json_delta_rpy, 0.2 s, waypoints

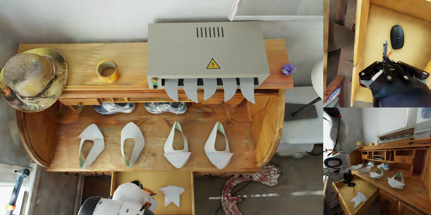R 266 -20 102, -1 1 -100, 93 37 0, 9. Camera 335 -145 1435, 34 8 -94, 16 -99 -2

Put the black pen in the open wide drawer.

{"arm": {"position": {"x": -8.8, "y": 6.3, "z": -28.0}, "rotation": {"roll": -0.3, "pitch": -1.6, "yaw": -7.4}, "grip": 0.00}}
